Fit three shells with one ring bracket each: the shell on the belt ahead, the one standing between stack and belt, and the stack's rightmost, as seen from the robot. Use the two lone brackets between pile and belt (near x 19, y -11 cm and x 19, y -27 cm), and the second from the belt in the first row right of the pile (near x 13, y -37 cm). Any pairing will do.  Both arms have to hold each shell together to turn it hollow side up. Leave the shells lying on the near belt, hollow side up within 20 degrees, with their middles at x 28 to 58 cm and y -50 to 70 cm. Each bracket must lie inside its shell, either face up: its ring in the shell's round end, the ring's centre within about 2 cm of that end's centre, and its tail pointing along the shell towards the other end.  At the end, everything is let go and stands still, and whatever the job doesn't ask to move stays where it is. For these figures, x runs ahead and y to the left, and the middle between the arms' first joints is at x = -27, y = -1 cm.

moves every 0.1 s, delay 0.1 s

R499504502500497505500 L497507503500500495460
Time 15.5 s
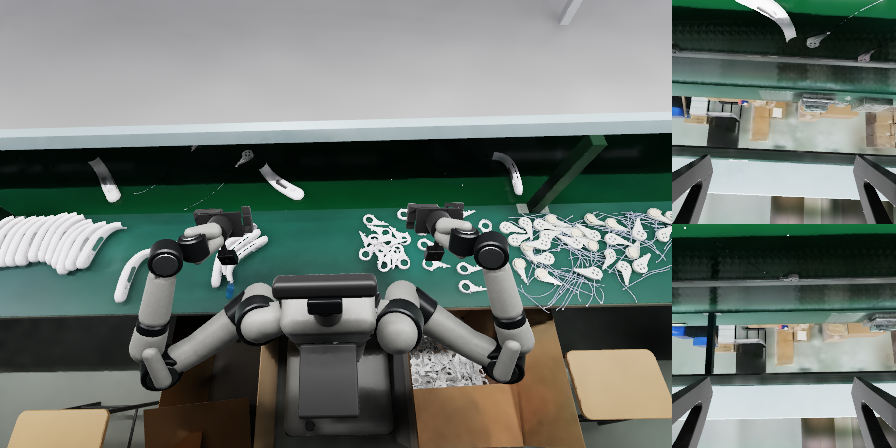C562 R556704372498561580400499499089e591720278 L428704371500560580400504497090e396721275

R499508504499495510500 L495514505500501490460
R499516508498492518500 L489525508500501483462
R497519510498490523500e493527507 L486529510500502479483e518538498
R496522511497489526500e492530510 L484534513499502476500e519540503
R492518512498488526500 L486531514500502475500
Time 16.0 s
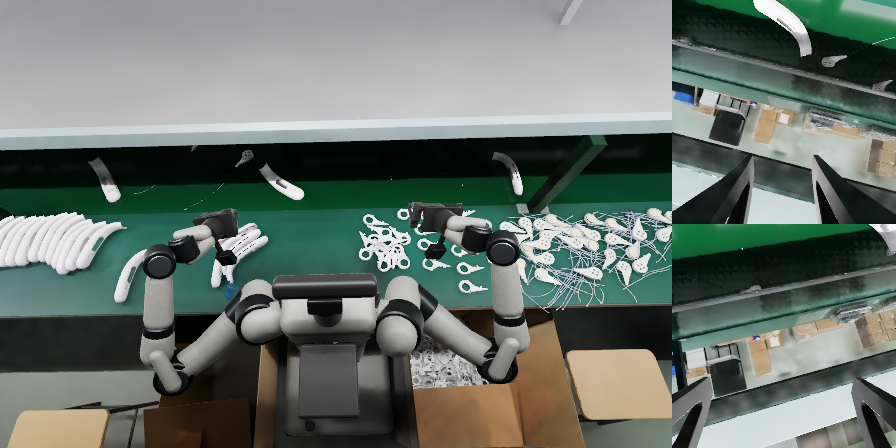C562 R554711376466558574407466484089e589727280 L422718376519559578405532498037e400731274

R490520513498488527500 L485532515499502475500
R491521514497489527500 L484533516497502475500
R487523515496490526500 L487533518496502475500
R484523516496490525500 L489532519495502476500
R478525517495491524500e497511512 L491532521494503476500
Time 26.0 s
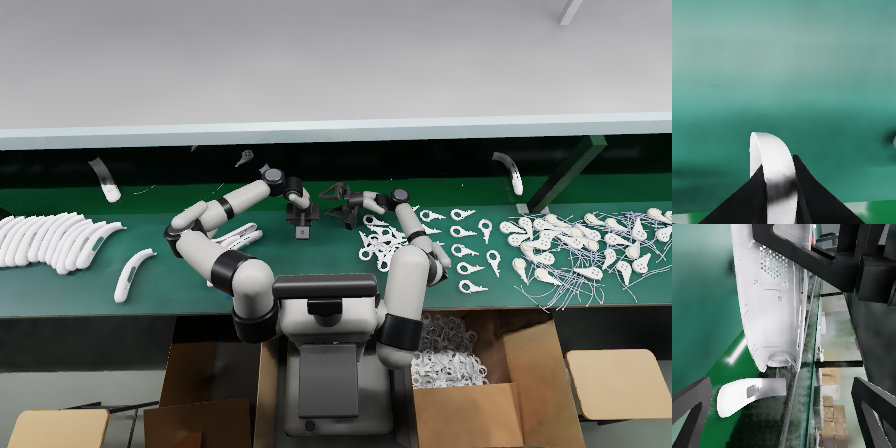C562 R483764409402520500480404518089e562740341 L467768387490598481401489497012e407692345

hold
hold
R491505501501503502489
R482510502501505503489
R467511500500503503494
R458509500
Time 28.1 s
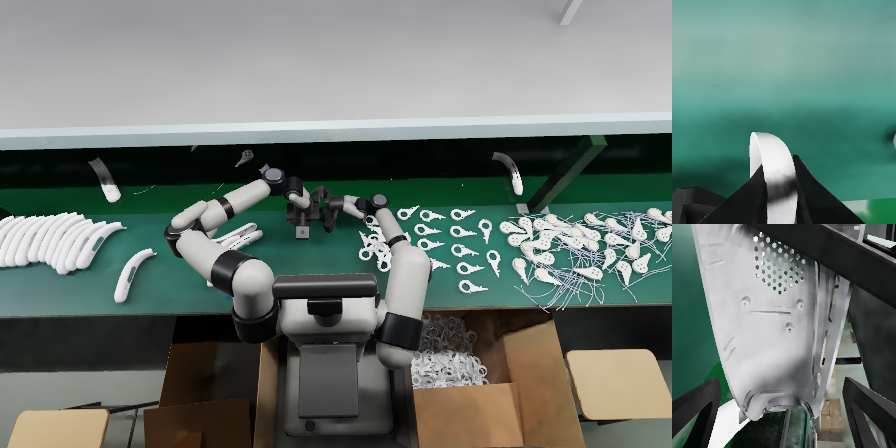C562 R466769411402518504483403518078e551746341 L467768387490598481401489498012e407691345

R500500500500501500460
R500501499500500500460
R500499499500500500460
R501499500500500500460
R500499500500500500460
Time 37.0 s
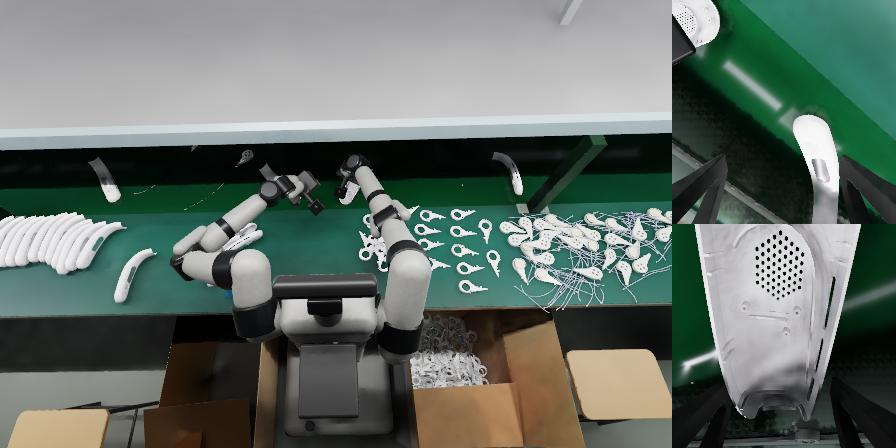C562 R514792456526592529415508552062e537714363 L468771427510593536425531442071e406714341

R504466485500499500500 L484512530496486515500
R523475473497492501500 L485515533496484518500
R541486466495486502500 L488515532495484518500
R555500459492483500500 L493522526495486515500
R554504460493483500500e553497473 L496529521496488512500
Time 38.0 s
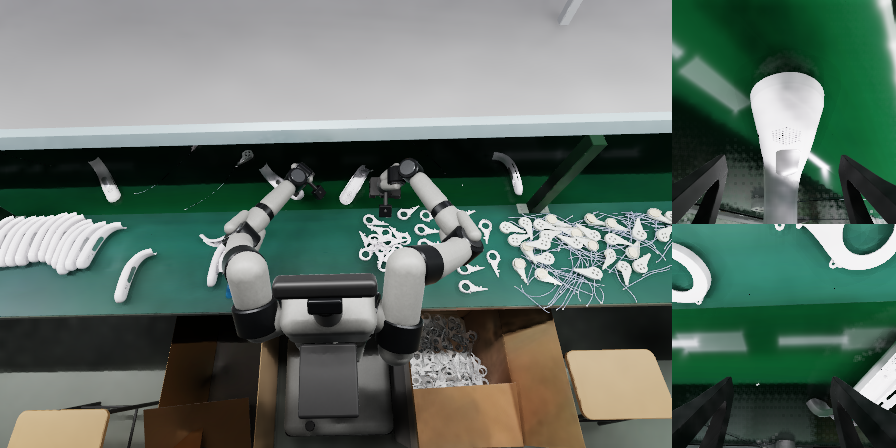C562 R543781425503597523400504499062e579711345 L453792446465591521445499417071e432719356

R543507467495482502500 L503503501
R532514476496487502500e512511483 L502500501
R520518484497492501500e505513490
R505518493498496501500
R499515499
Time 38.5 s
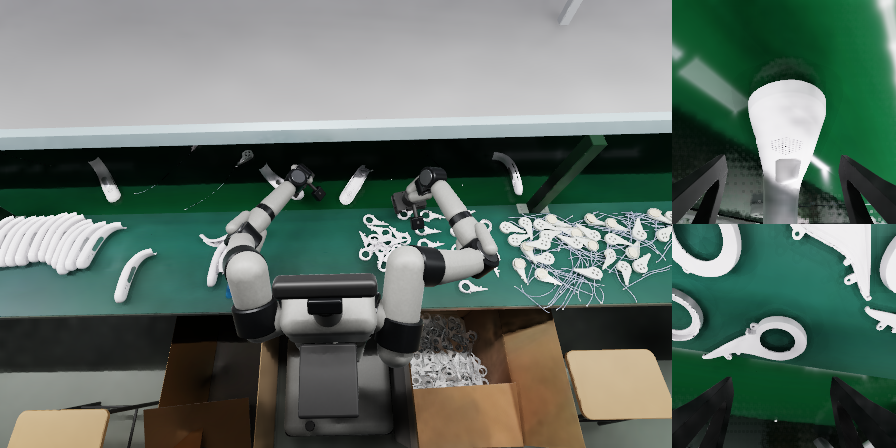C562 R558787415497598518403501478062e585712338 L454793446466591522444499417071e433720356

R497508502
R497503501 Le501495502
R498499501 Le501495502
R498499502
R499499502
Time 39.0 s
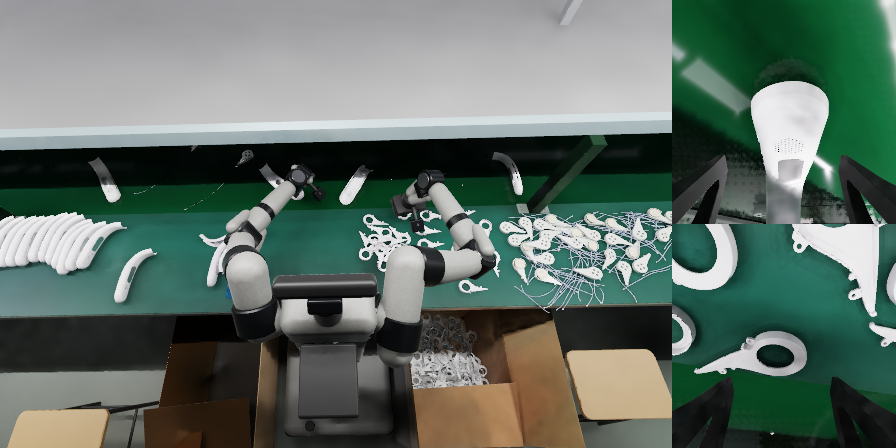C562 R557789416497598517403501477062e584714338 L454793447466591522443499418071e433719357

R498499502
hold
hold
hold
hold
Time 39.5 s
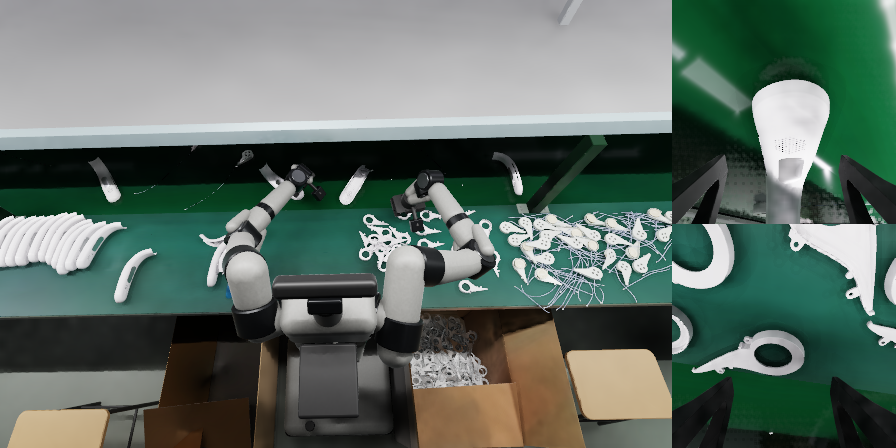C562 R557789416497598517403501477062e584714338 L454793447466591522444499417071e433719357

hold
R498502499500500501463 L499505498499500499500
R497503499500500501463 L497511496
R496505498499500500476 L495515498
R495505499 L495517500
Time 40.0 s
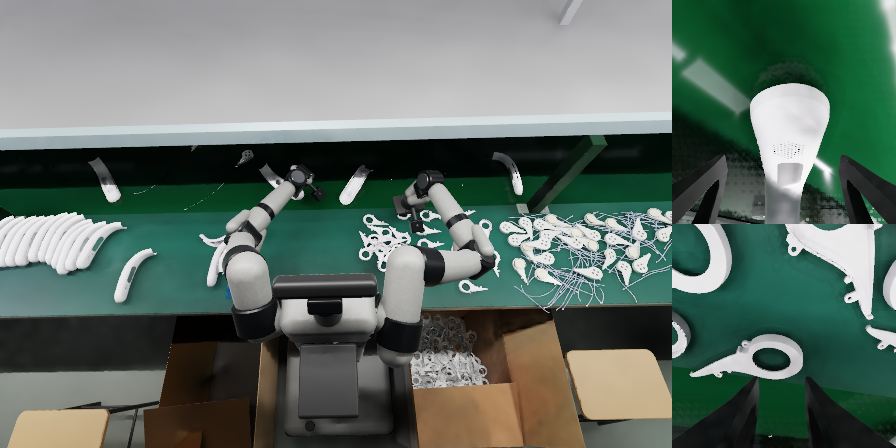C562 R556790415496599517403500477022e584715339 L453796446467592522444500417071e434719357

R495509500e496497505 L495516501
R498514500499500499500e495498506 L501511503
R499514500 L503506503
R500509504 L502502501
R499507504 L502500500
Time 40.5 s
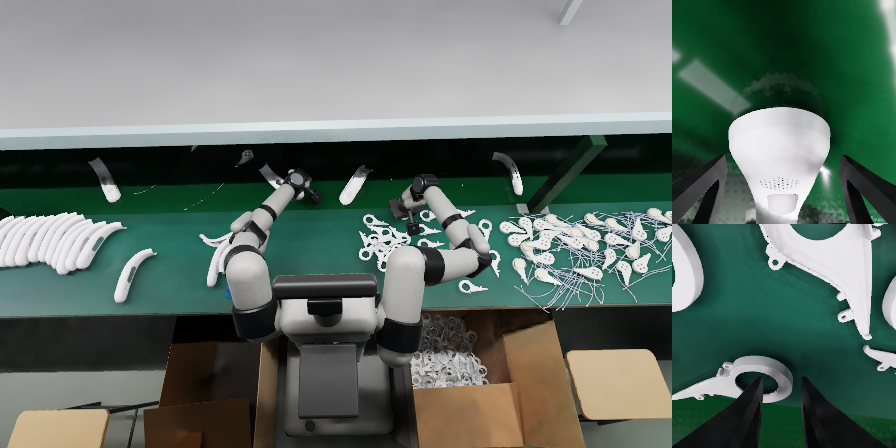C562 R554795415497599515403500477024e582716340 L451801447466592521445499417071e436720357

R501508502
R500505501
R501504500
R501502500
hold
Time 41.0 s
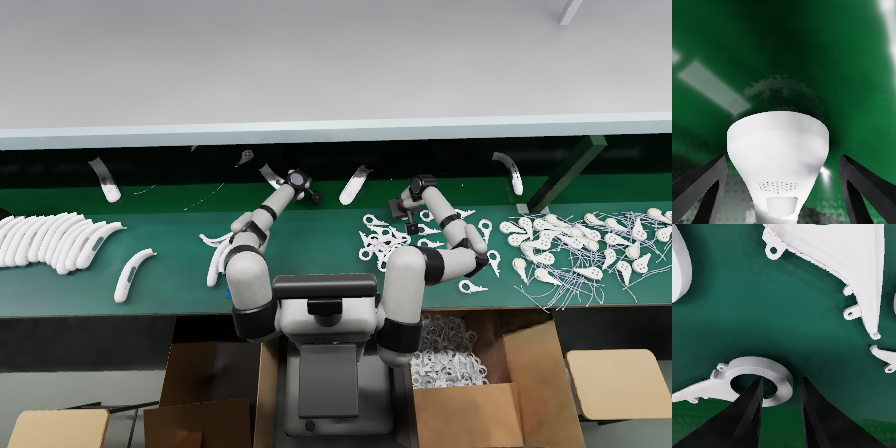C562 R554797416497599516403500477024e581717340 L451801447467592521444499417071e436720357

hold
hold
hold
hold
hold
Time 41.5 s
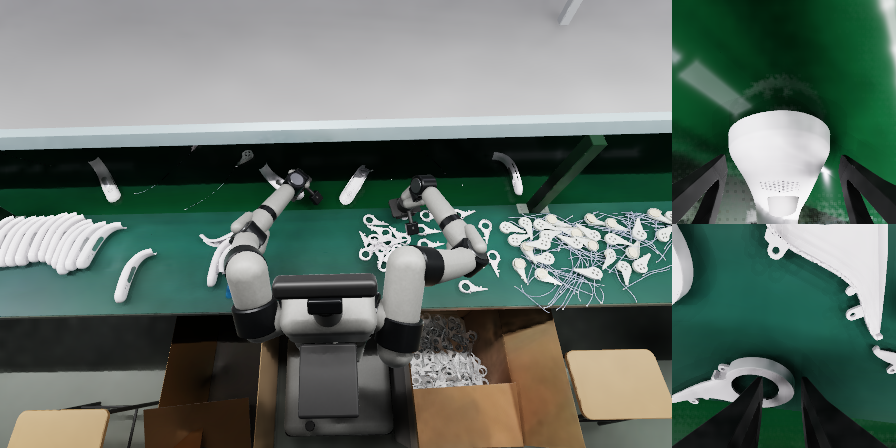C562 R555797416497599516403500477024e581717340 L451801447467592521444499417071e436720357

hold
R500500500500500500476 L500500500500501499460
R500500500500500500476 L500500500500501499460
R500500500500500500488 L500500500501500500460
R500500500500500500489 L500500500501500500460
R500500499500500500489 L500501500500500500460
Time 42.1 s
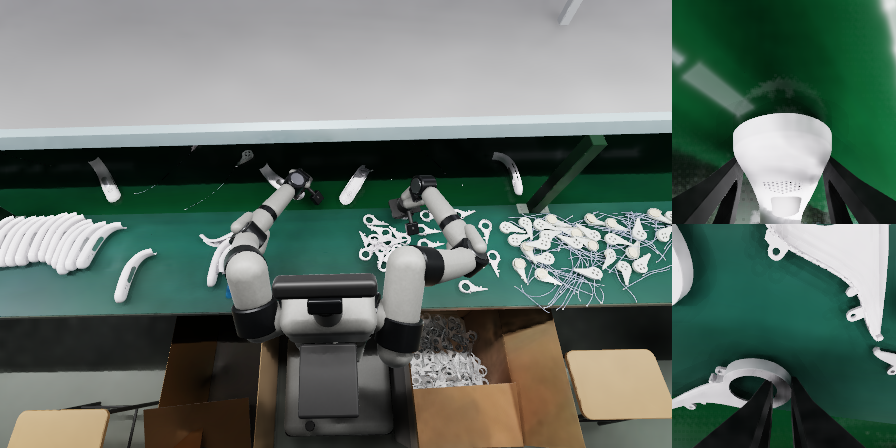C562 R555797416497599516403500477011e581717340 L453800447468592522443500418050e436721357

R500500500500500500489 L498501500500500500460
R500491500 L499494500
R500482500 L500486500
R490469504501498499490 L497476500500506500490
R481460511503497497490 L493468501500510501490
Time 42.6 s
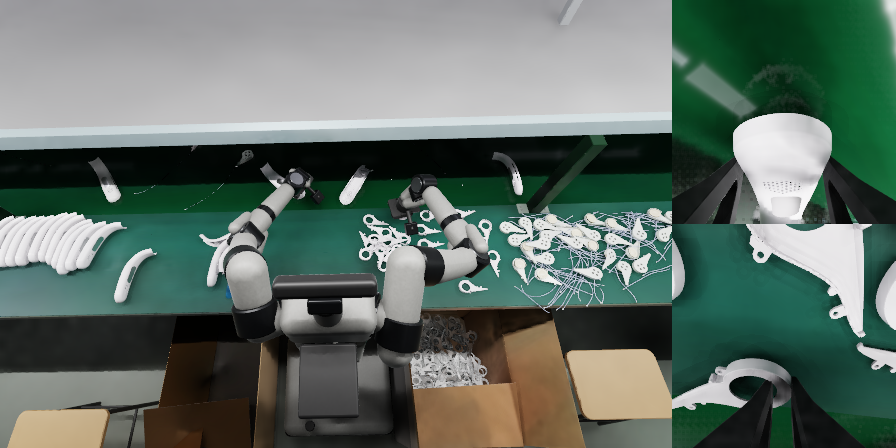C562 R553793415496599515403500477011e580716342 L454797447470592523440501420050e432719356

R460467519505494496490 L487466501500517502490
R444480521506492496490 L485469501500523502490
R432491520505490497490 L485475501500524501490
R434495520505491497490 L485478501500523501490e480485494
R438495523506492495490 L490483500500517501490e486491495
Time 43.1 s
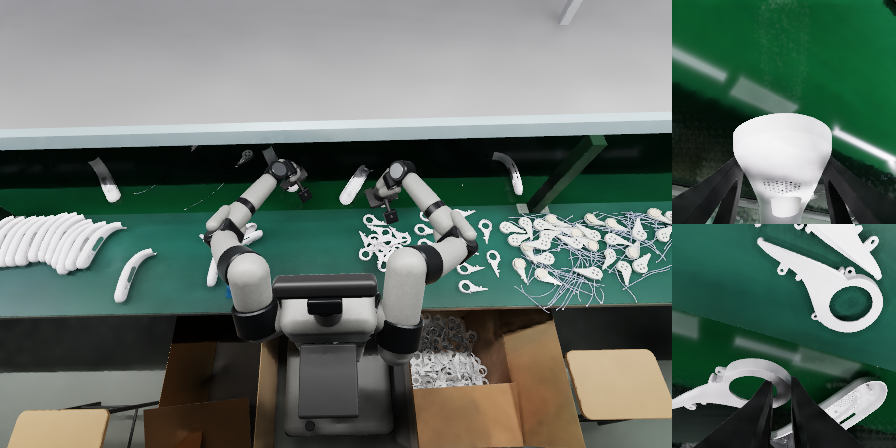C562 R528784424500597523406508466011e570714350 L449783447480592532415499448050e421711354

R437495524507491495490 L493487502501512500490
R439499523506491496490 L495495500500506500490
R442502520505492497490 L496496501
R457506515504494498490 L497496502
R470509511503495499490e472494510 L498497502
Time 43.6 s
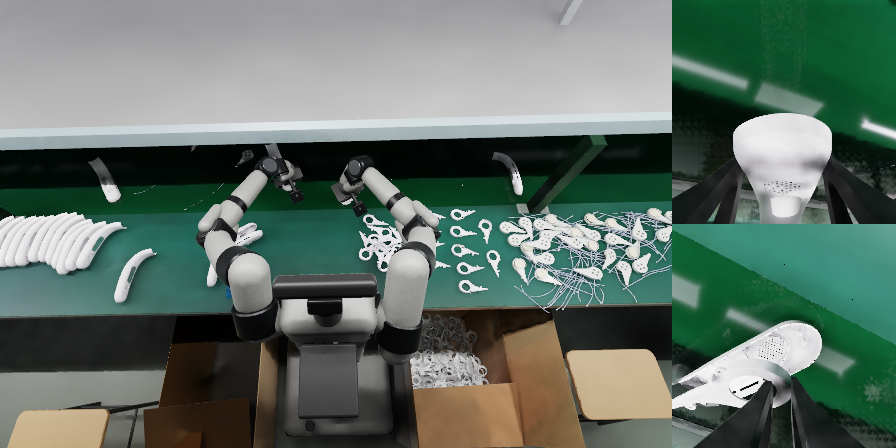C562 R502786433504595532413519455011e552717359 L448781447484592534410500457050e418709353

R489510508e484492506 L498498502
R500509506 L498497502
R501503505 L499498501
R499500502
R497498501
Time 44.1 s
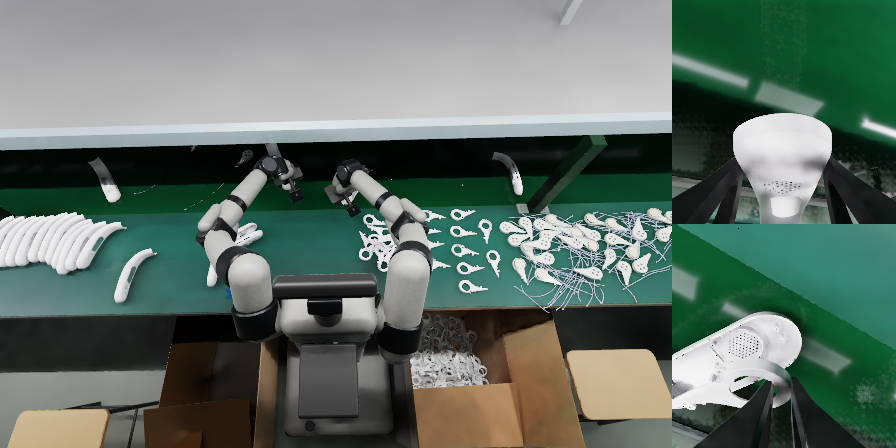C562 R500791435504594533413520454011e545716361 L448780447484592535410500457050e418709353

R498498501
R499498501
R499498501
R499498501
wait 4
R500503501502504502490
R501506503504507503490
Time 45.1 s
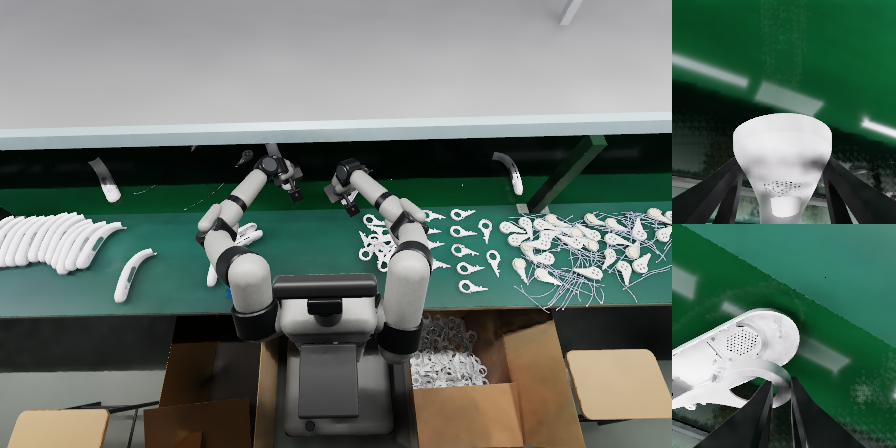C562 R499790436504594535413520455011e546716361 L448780447483592535410500457050e418709353

R503512501502505503490
R510516500
R511514500
R509511498
R509511496
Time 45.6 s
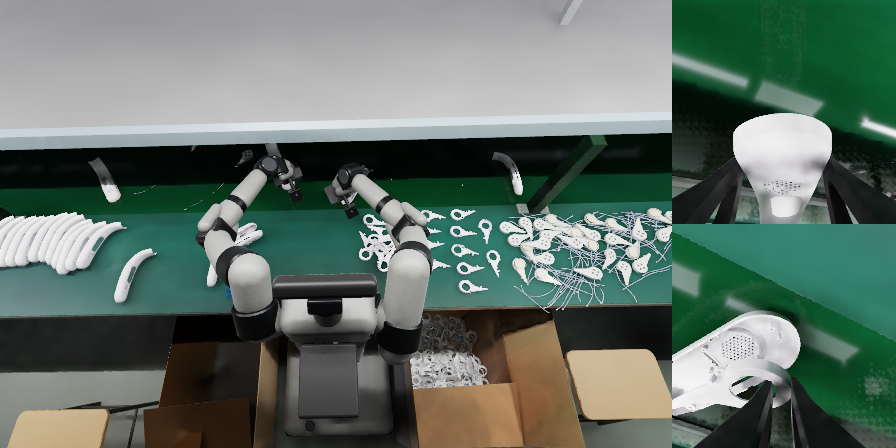C562 R499794437502593537411519459011e547718360 L448780447483592535410500457050e418709353

R512511496
R509508497e505496500
R505504498e503495501
R502501499
R504499501
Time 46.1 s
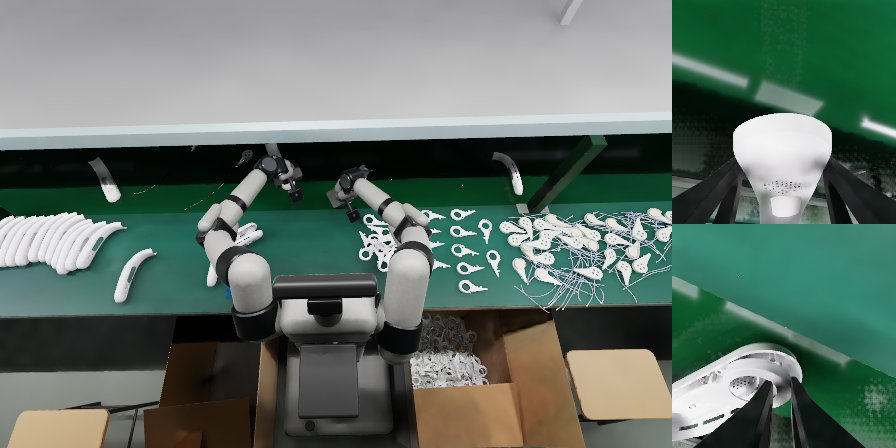C562 R502797436503593537411519459011e548718359 L448780447483592535410500457050e418709353

R503500500
R503501500
hold
hold
hold
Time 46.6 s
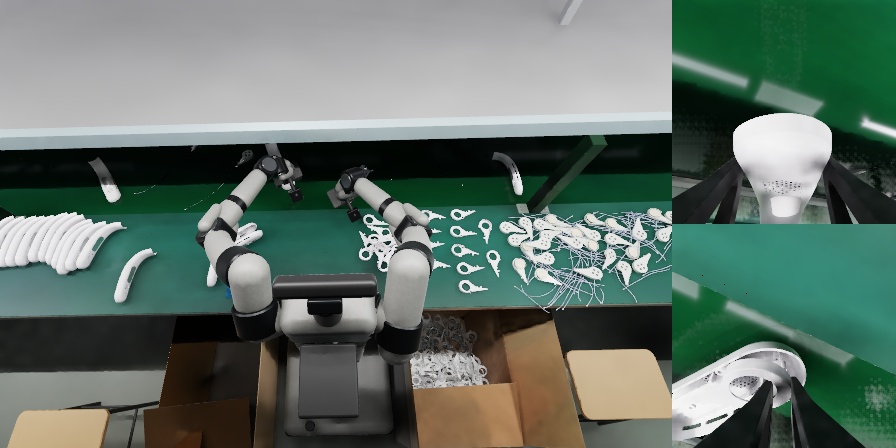C562 R502797436503593536411519459011e548718359 L448780447483592535410500457050e418709353

hold
hold
R501500500500500500514
R501500500500500499511
R500500500500500500509
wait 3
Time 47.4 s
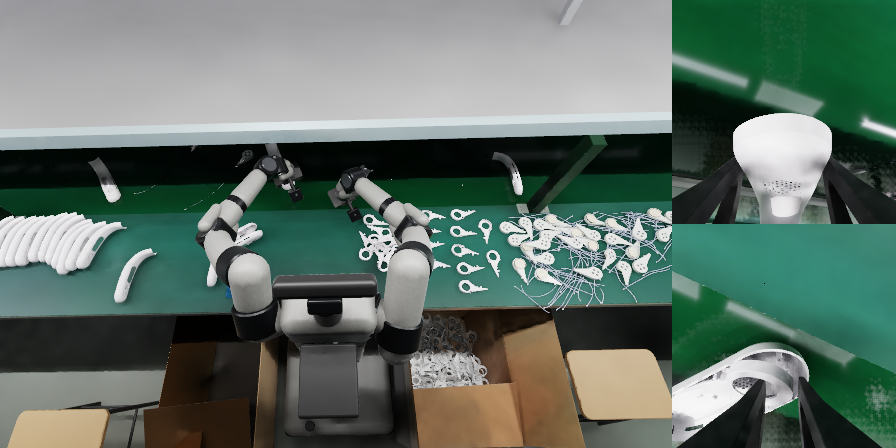C562 R502797436503593536411519459021e549718359 L448780447483592535410500457050e418709353

R499492497 L504499499499500496490
R499484494 L508499497498500491490
R500471490499502503500 L516498493496499482490
R503463487498503506500 L521499489494499477490
R507474493494507516500 L523499487494498473490
R509491499491510524500 L526497487494498472490
